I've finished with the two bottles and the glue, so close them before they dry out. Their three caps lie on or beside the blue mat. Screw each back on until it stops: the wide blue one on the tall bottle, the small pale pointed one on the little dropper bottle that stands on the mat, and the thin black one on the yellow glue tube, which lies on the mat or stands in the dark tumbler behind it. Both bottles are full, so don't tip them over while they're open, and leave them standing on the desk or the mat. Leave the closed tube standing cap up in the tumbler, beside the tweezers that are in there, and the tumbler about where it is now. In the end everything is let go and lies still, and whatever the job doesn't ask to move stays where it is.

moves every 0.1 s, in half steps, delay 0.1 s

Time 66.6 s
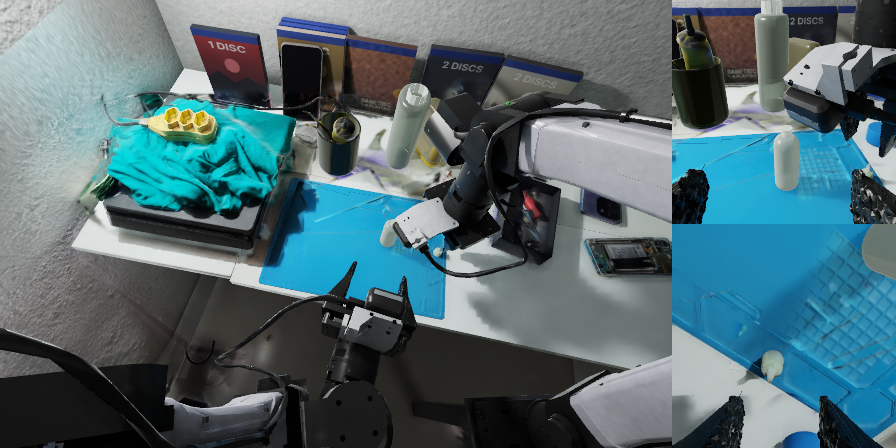C563 R547626309501600498456502590038 L517609289530506595595502470069

R506488491504492500500
R506488490504492500500
R506488491503494499500
R506488490503494499500
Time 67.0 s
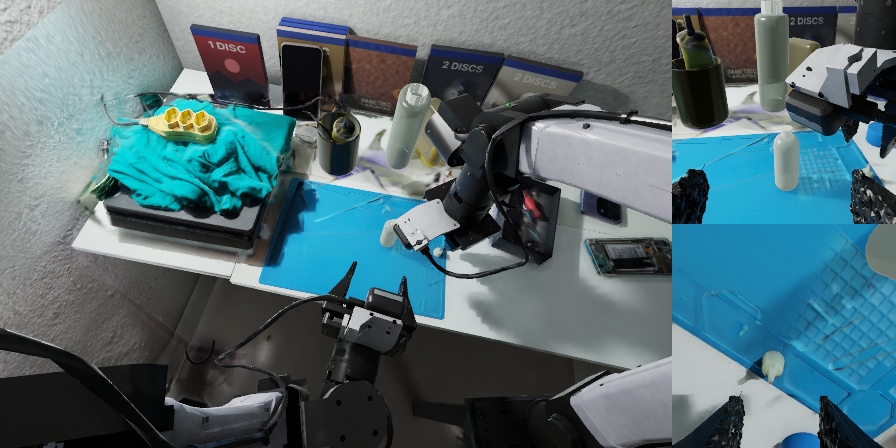C563 R547626309501600499455501589038 L517609289530506595595502470069

R506490491502494501500
R504494491
R503498493
R502500496
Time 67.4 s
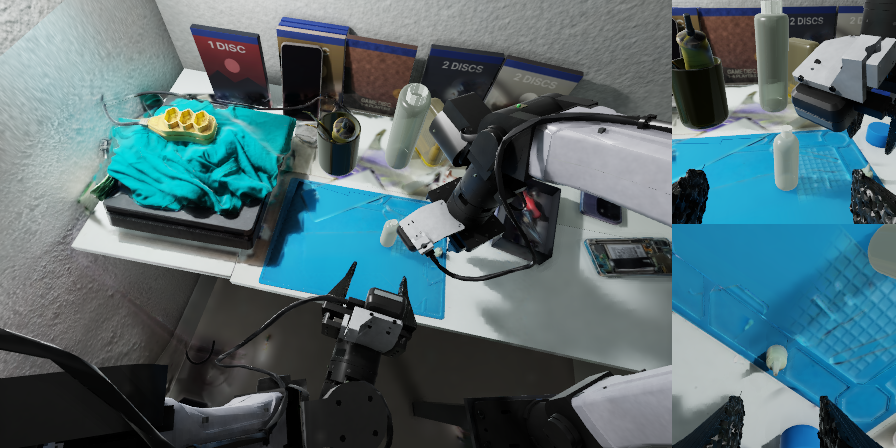C563 R547625308500600501453499588038 L517609289530506595595502470069

R502502496
R502502496
R502502496
R502502496
R502502496
R502502496
R502502496
R502502496
R502502496
R500502496
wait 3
